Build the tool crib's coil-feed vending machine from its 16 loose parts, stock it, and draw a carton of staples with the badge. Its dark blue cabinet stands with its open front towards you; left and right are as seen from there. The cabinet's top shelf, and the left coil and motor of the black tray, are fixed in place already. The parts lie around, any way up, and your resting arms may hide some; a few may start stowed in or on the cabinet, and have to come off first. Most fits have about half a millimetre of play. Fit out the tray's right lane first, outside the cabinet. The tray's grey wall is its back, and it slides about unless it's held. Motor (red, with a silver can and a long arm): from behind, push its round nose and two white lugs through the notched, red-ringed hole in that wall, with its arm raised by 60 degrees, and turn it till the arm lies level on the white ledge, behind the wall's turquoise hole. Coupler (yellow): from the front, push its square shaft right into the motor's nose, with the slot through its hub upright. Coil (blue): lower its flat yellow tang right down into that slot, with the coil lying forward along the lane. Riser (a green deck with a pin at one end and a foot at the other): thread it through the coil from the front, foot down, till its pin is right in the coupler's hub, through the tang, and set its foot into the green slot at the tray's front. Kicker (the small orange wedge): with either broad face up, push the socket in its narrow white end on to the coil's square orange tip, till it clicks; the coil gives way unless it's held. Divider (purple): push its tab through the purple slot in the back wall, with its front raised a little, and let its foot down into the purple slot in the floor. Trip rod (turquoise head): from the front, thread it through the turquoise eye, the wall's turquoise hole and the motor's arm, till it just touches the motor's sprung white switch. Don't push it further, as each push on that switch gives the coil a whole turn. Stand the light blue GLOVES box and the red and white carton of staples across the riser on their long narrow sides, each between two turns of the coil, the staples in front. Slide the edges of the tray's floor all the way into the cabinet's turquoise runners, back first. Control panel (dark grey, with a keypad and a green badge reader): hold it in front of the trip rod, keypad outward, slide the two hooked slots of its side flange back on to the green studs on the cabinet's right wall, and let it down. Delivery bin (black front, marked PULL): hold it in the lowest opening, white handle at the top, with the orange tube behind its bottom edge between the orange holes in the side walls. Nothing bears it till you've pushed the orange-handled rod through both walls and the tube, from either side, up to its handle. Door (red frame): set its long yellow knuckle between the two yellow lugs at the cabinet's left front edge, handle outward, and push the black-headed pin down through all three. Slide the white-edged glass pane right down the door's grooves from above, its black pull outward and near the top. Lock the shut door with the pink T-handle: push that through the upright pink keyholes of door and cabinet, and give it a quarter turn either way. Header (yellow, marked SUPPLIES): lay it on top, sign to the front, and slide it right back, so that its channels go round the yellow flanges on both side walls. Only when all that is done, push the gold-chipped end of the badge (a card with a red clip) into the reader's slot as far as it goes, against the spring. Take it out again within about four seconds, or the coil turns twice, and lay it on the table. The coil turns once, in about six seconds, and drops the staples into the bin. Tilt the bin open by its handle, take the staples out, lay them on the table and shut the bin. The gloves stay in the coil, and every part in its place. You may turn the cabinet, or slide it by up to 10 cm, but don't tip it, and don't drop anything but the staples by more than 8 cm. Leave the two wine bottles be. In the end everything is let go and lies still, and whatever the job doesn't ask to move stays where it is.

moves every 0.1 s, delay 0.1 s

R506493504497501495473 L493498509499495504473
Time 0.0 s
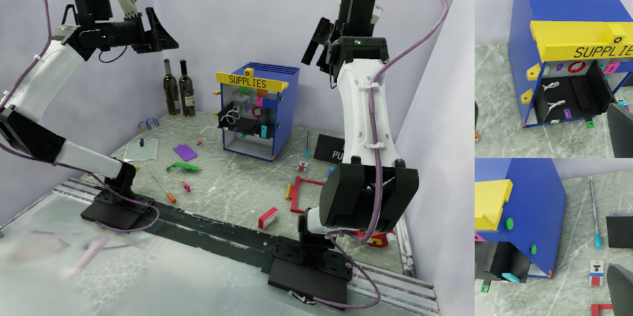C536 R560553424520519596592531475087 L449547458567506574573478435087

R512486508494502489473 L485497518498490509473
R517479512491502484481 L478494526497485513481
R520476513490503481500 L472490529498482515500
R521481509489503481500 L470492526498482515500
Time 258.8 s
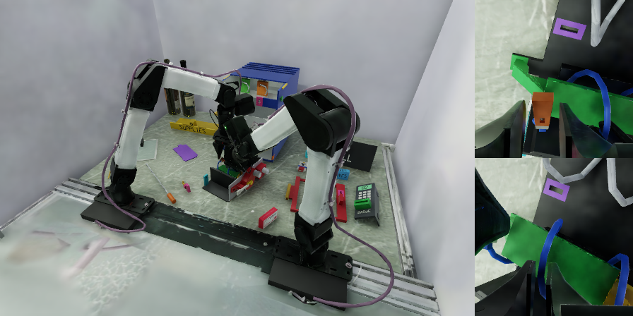C536 R495648440484566574583550474005 L488646450500599514591506459021

R500501498 L501502500
R500502498
R499501498
R500501498
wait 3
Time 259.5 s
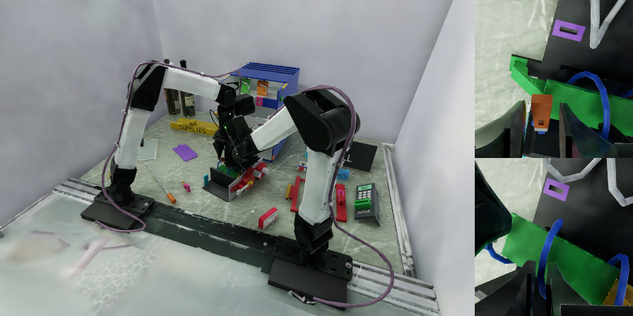C536 R494648440484566573583550474005 L489646450500599514591506459021

hold
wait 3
R501501499500500500514
R501501499500500500512
R501501500500500500510
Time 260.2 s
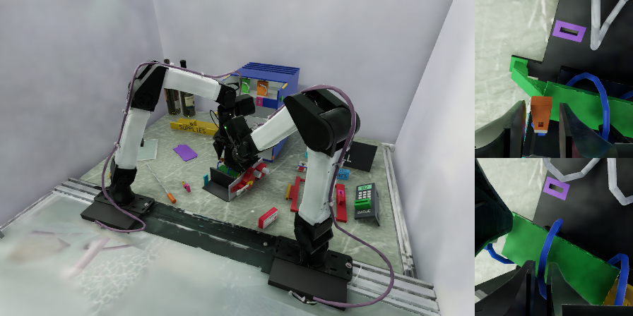C536 R494648440483566573583550474011 L488647450500599514591506459021

hold
hold
hold
hold
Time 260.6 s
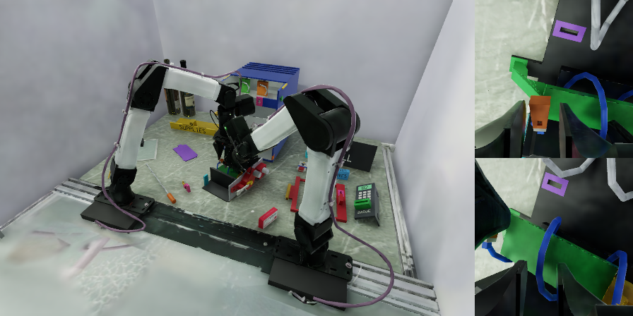C536 R494648439483567572583549474017 L488647450500599514591506459021

R500498502
R499498502
R499498502
R500498502
R500498503
R500498502
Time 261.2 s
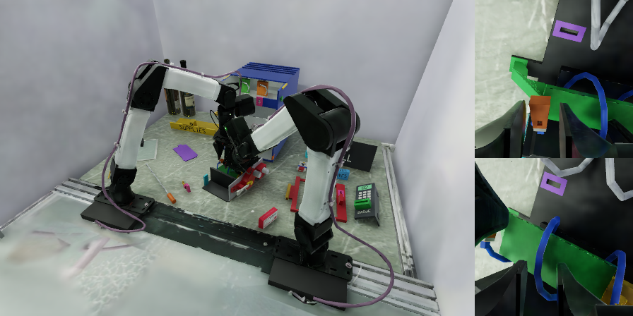C536 R494648439483567572583549474017 L488647450500599514591506459021

R500498502
R501499501
hold
R502491493 L500488498
R504482486 L500477497
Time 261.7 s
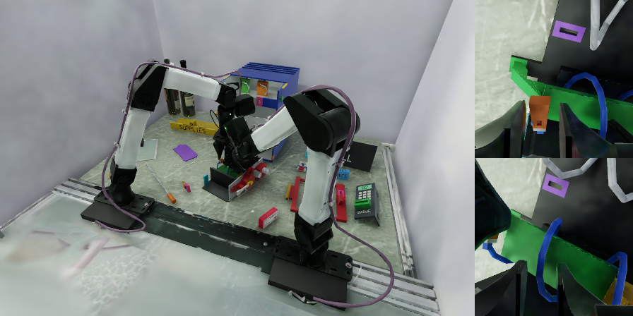C536 R494648439483566573583550474017 L489646451500599514591506459021

R508476479 L498468494500501500500
R511476473498500498500 L495465491499502501500
R522484472495500494500 L493475487499508500500
R534491473492500491500 L493483485499513499500
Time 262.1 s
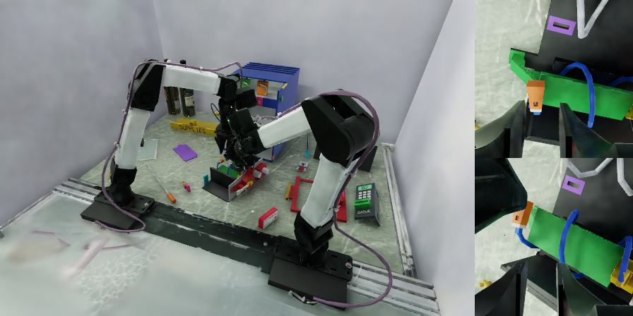C536 R496637436481561577581554477017 L491640451502599515591505458021

R541495476491499489500 L493489484500516498500
R546496478490499488500 L494493484500518497500
R546495478490497487500 L496496485500519496500
R543494476489496488500 L499497487500520494500
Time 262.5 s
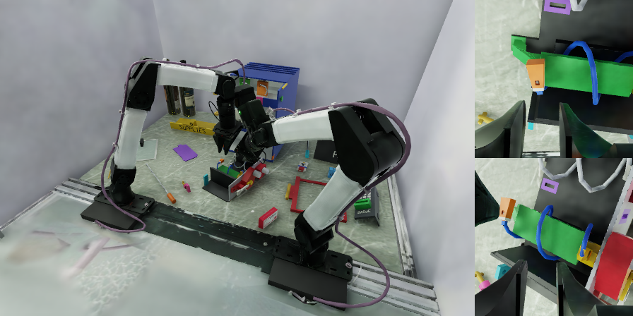C536 R507630432487563576583550473017 L489638448504599514585504448021

R528496480490494490500 L500497491500516495500
R526491482491494492500 L501496491501516494500
R527487483492494492500 L502496490501517494500
R534482483492495492500 L501497488501519494500
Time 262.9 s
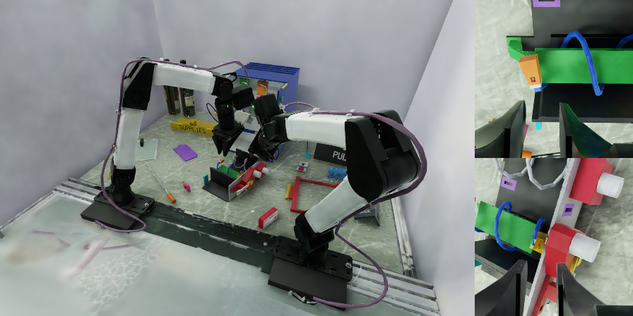C536 R518627427493568573586541470017 L489638446509599513577502436021

R525484486494495494500 L502496490501515494500
R524484485493493493500 L502496490501516494509
R525486483492493493500 L502497490500517493509
R533482482492494492500 L502498488500519493507
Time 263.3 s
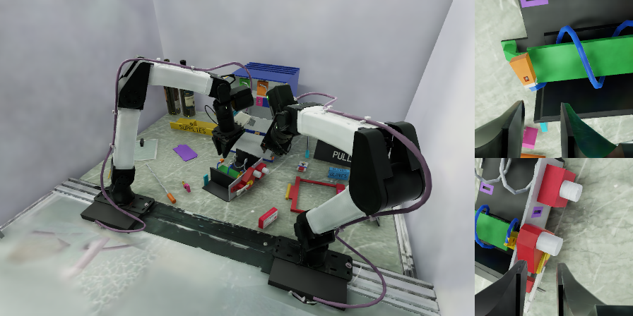C536 R528622425497570571588535469017 L490638444513598512567500426026

R525484485494494494500 L502497490500515494500
R523483484494493494500 L503496490501516494500
R524485483492492494500 L503496489501517493500
R530481482492493494500 L502497487501519493500
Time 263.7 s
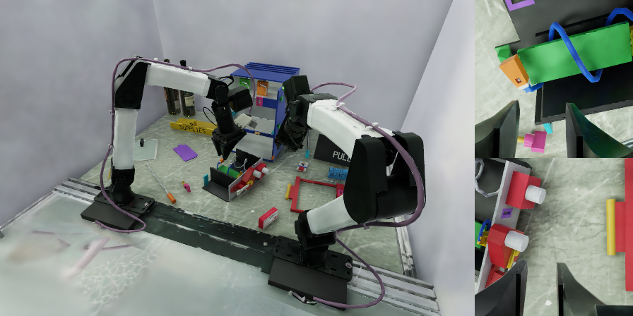C536 R538616422502572569590529468017 L490639443518598510557498418029

R523484485493494495500 L502496489500515494500
R508491488494492497500 L503497488500519493500
R497499491495492499500 L504498487500522492500
R494501494495493501500 L503499483500527491500
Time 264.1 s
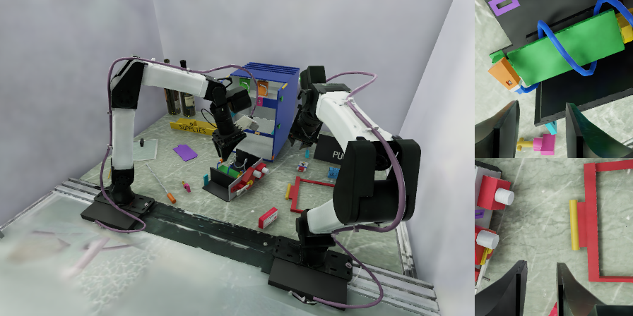C536 R547612419506574567591523466017 L490639440522597507544496410029

R494500496496494501500 L504498482501529490500
R494499497497495501500 L506497482501531489500
R495499499498496501500 L506498482501531489500
R497499500 L506498482500531489500
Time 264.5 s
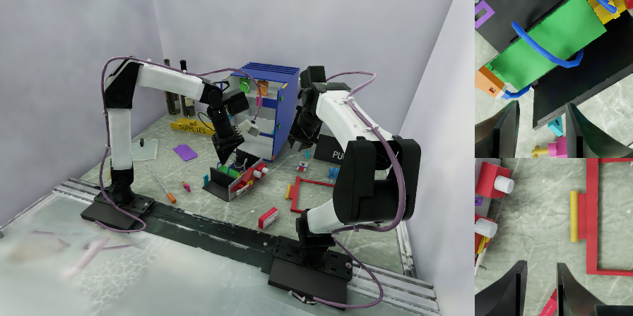C536 R546612418503575565593522470017 L490640437528596501521495402029

L506499481500531489500
L506498481500532489500
L506498480500532489500
L506498480499532488500
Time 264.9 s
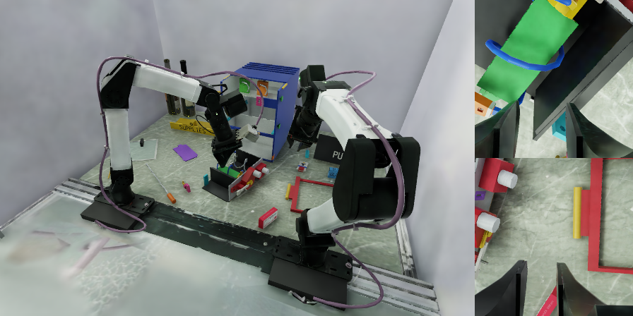C536 R545612418501576565593522471017 L491641433533594493494494400029

L505498480499532488500
L504498480499530489500
L504498480499529489500
L504497482499525490500
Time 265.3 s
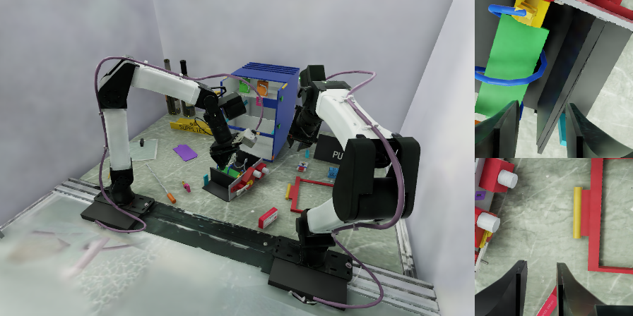C536 R545612418501576565593522472017 L492642430536592483468495405029

L503498482499524491500
L503497482499524491500
L502498481498522492500
L500498483498517494500
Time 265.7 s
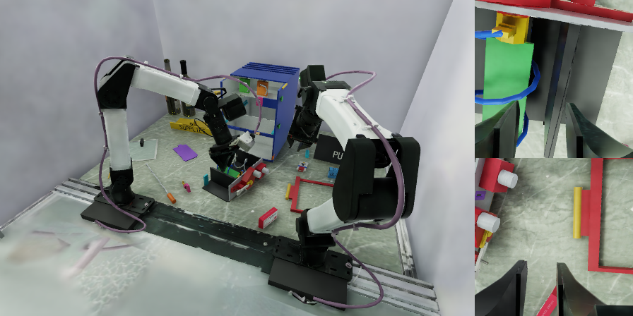C536 R545612418501576565593522472017 L493642427537590477450498414029

L498499486497511495500
L497499488497507497500
L496500489497505498500
L496499490497504498500
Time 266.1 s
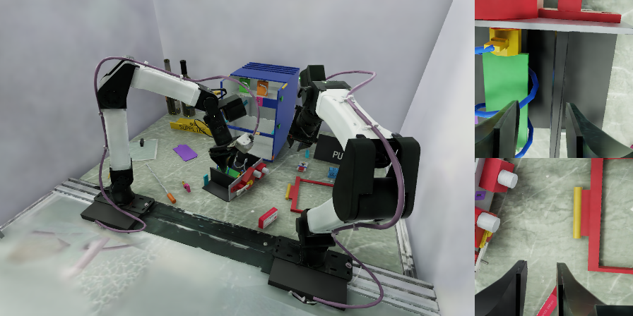C536 R545612418501576565593522472017 L494642426537589474442500418029

L496499489497504498500
L497498491497503498500
L500497493498502498500
L501497497
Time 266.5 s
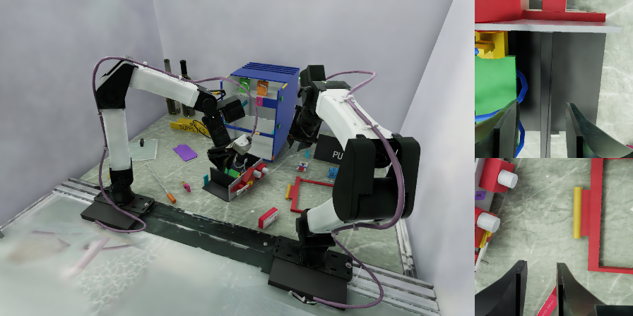C536 R545612418501576565593522472017 L493642424537588471440499420029

hold
hold
hold
hold
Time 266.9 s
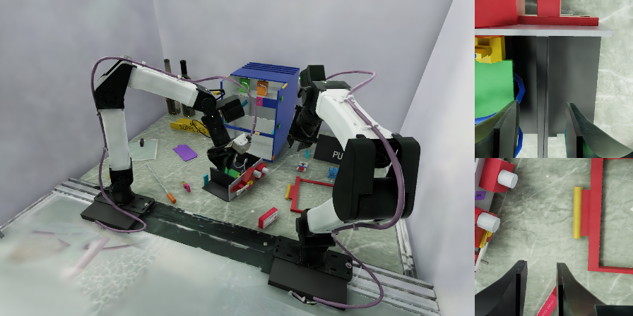C536 R545612418501576565593522472017 L493641423538588470439499421029

hold
L506507497500500499500
L510512494500500498500
L512516491
L510514494
L509515496
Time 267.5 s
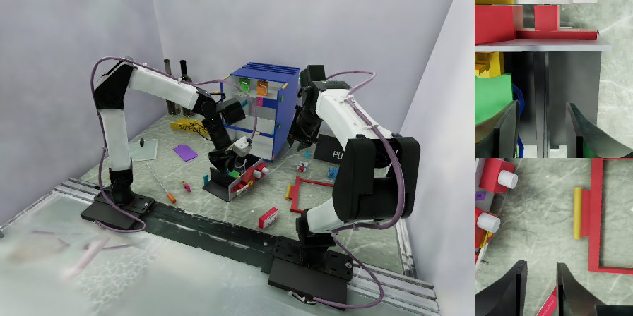C536 R545612418501576565593522472017 L495643421539587470437501422029

L508517499499497501500
L506520498499497502500
L504518498499497503500
L504516498499497503500
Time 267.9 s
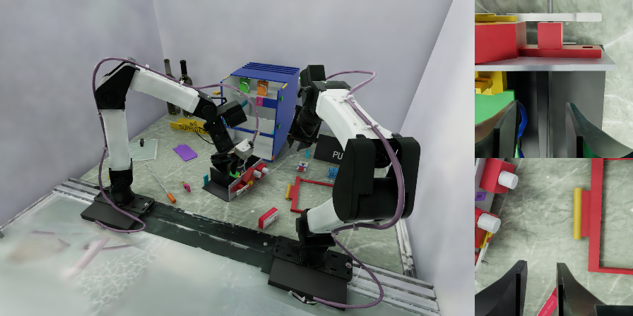C536 R545612418501576565593523472017 L497645420541586470437503422029

L504515499499497503500
L504517499499497503500
L503519499499497504500
L502517499499497504500
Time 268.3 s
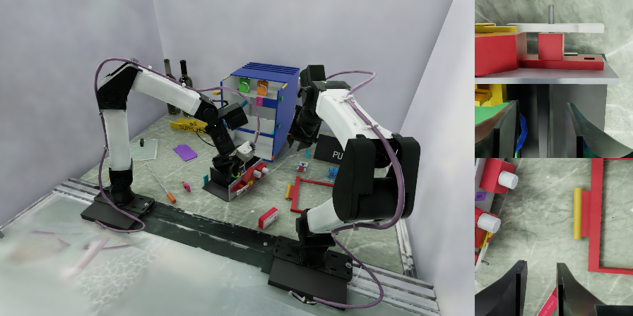C536 R545612418501576565593523472017 L498647420542585470438503422029

L501514500499498504500
L500512501500498504500
L499511501500498504500
L499511501500497504500
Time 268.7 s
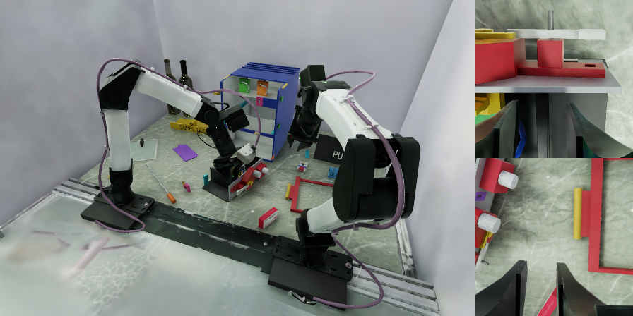C536 R545612418501576565593523472017 L499648419542585469438502422029

L499511501500497504500
L499510502500498503500
L499506502
L500502502
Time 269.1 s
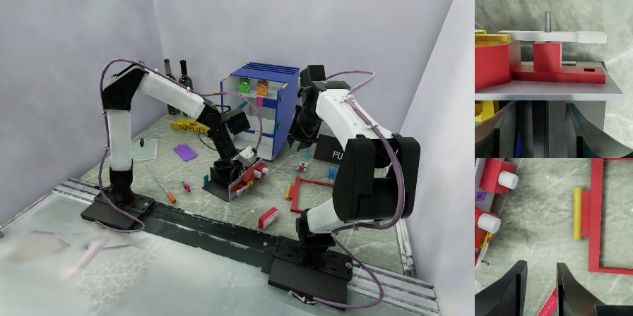C536 R545612418501576565593523472017 L499650419540586469438500421029

hold
hold
hold
L500500500500500500470
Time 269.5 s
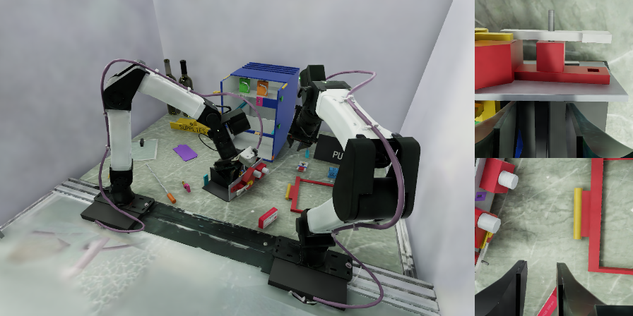C536 R545612418501576565593523472017 L499651419540587470439500421029

L500500500500500500470
L500500500500500500481
L500500500500500500493
L500500500500500500493
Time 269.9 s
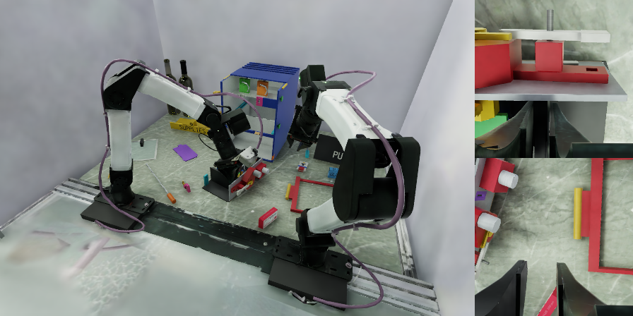C536 R545612418501576565593523472017 L499651419540587470439500421008

L500500500500500500493
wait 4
L503493502500493500493
L507487504500486500493
L511487507500479500493
L513486510500473500493
L515486513499470499493
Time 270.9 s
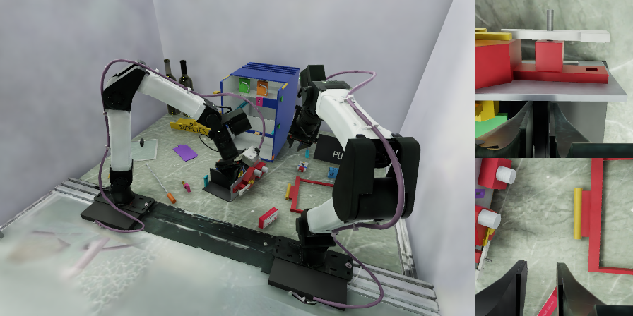C536 R545612418501576565593523472017 L500651419541587474447500415008

L517486515499468499493
L518487517500467499493
L519487518500467498493
L520487519500467497493
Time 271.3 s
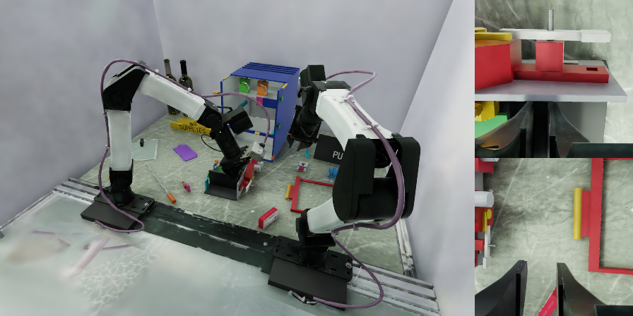C536 R545612418501576565593523472017 L502650422545588485471499404008

L521488521501467497493
L521488523501466497493
L522488524501467497493
L520488525501467496493
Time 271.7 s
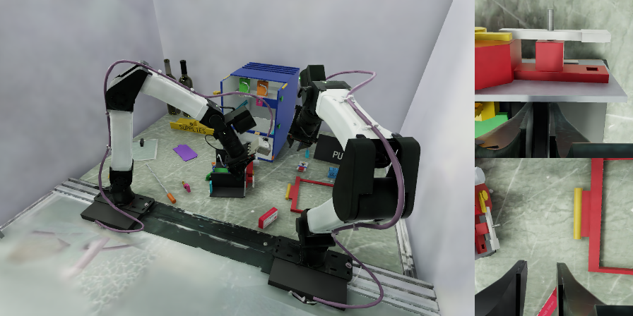C536 R545612418501576565593523472017 L506650426547588498498498400008

L518488525501467496493
L516488526501467496493
L516487527501467497493
L515487528501467497493
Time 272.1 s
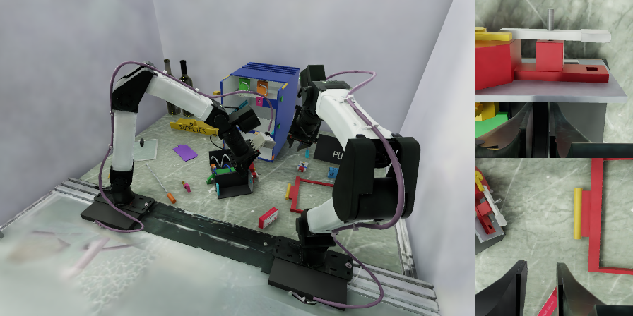C536 R545612418501576565593523472017 L509650431545588511525499403008

L513487528501467497493
L509487529501467497493
L507487531501466497493
L505488533501466498493
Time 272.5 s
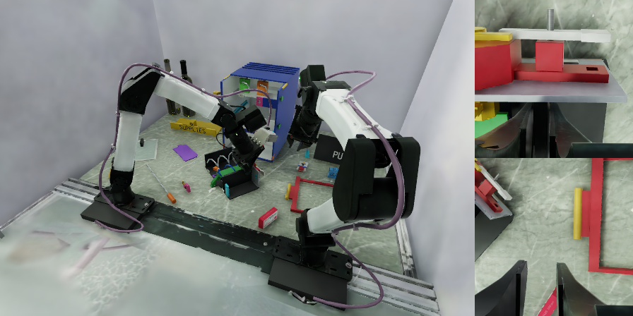C536 R545612418501576565593523472017 L513650436541588523550499414008

L503489533502467498493
L501489528502474498493
L499491525502477499493
L500491522502480498493
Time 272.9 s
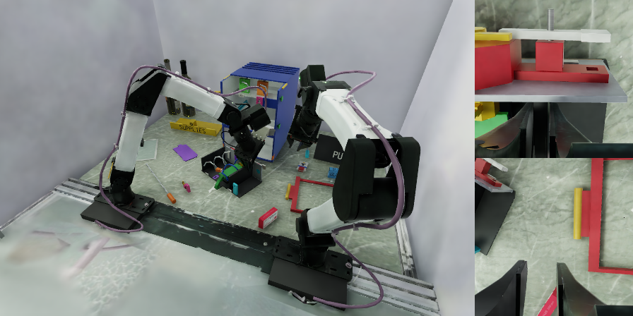C536 R545612418501576565593523472017 L513651442534588532570499429008

L501492522502481498493
L500492520502484498493
L500495517501487498493
L501498515501489498493
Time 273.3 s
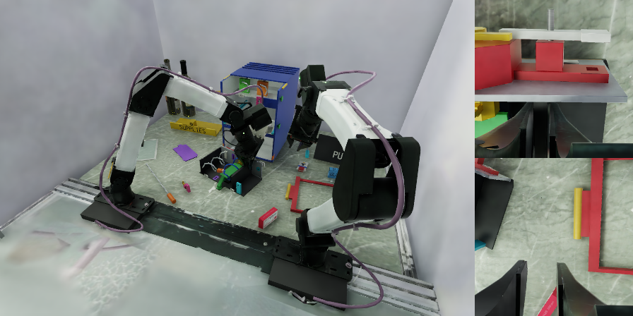C536 R545612418501576565593523472017 L513651445530588537578500438008

L501501513501491499493
L501501512501492499493
L501501512501492499493
L501501511501493499493
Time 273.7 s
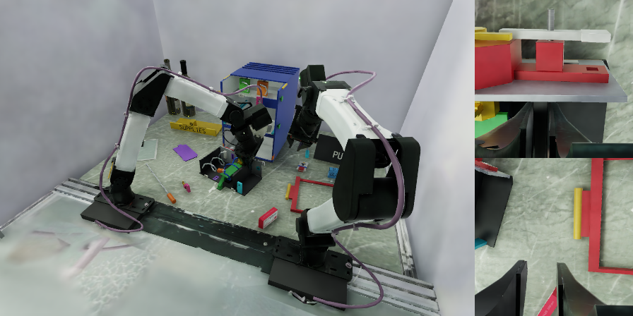C536 R545612418501576565593523472017 L513651445529588538580500440008

L501501511501493499493
L501501511501493499493
L501501511501493499493
L501501511501494499493
L500501508501495499493
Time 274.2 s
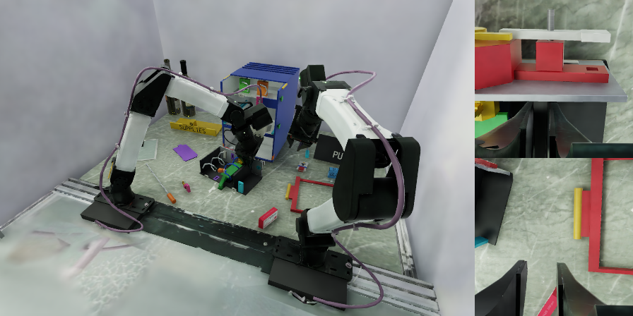C536 R545612418501576565593523472017 L514651446528588539582500442008

L500501505
L499501502
hold
hold
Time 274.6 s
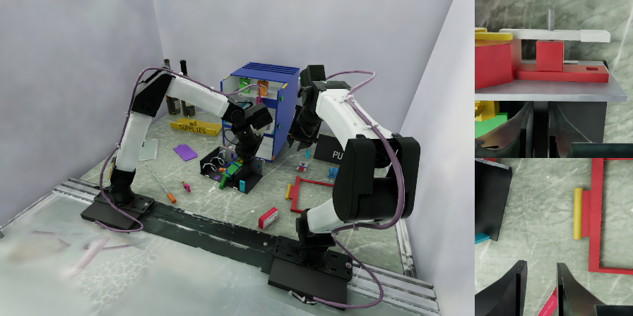C536 R545612418501576565593523472016 L514651448527587541584500445008

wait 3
L500501500499500500514
L500501500499501500512
L500501500500501500511
L500497498500503500500
L502495496501504500500
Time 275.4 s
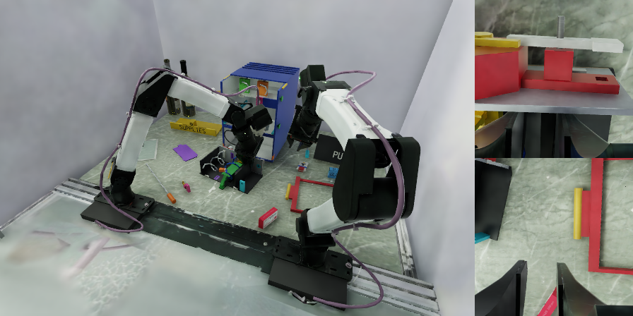C536 R545612418501576565593523472017 L513652449526587541585499448020

L501495495500504500500
L501495496500504500500
L500495496500503500500
L500495497
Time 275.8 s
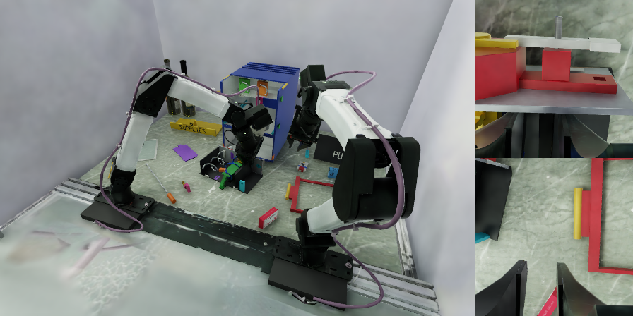C536 R545612418501576565593523472017 L513652449526588541585499447020

L500495498
L500495499
L500495499
L500495499
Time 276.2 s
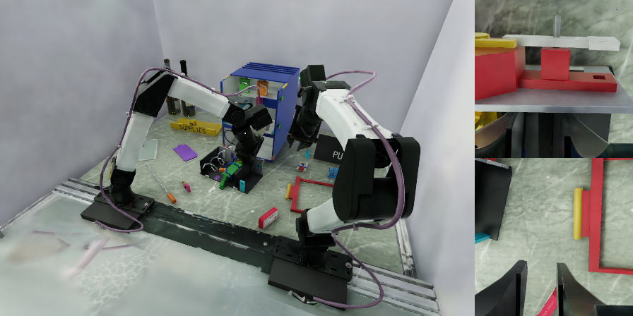C536 R545612418501576565593523472017 L513652449526588540584499446020

L500496499
L499497499
hold
hold
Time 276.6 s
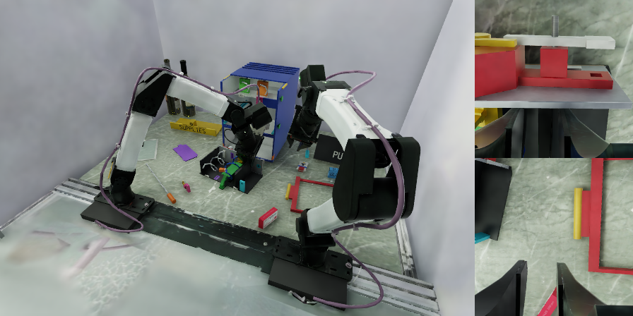C536 R545612418501576565593523472017 L514651449528587541584499446020

L499502499
L499502499
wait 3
L496491496
L493481492
L490470489
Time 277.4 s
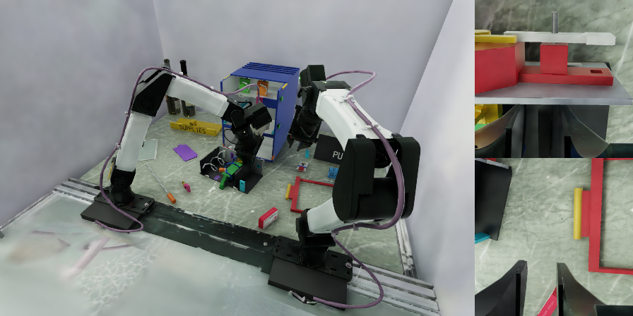C536 R545612418501576565593523472016 L513651448527588540584499445020

L490462489501498499500
L481459500503490499500
L472459512505482500500
L464464523506476500500
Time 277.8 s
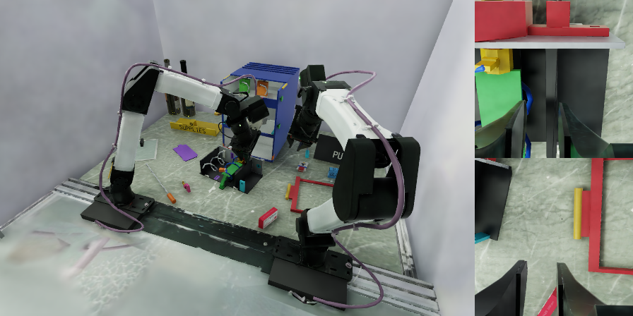C536 R545612418501576565593523472016 L508642444526588540584500446020

L460468528508472500500
L469477526507477499500
L465486528507475500540
L461493528507474502540
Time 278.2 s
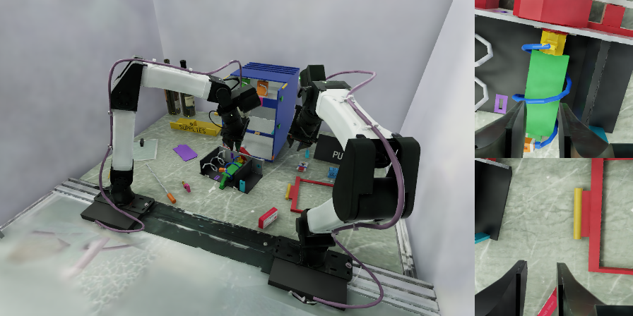C536 R545612418501576565593523472016 L500632448519585548593501463025

L452498530508470503540
L449499532509469503528
L448501532509468502524
L449503532510468501512
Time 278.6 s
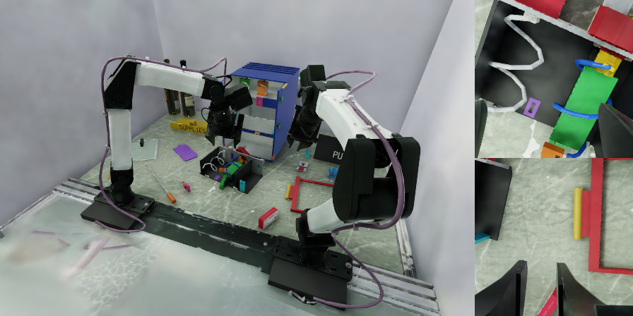C536 R545612418501576565593523472016 L488632454505583555599504485080

L462502525508476501500
L462505525508476502500
L462507525508476502500
L466507522508479502500
